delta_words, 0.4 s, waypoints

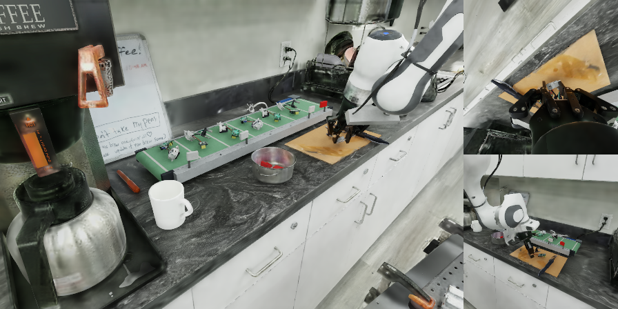R 356 395 792, 0 95 31, -100 1 -2, 37. Camera 425, 0 49 87, 100 1 0

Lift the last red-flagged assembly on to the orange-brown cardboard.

R left 1 away 1 tipaway 0 close 37
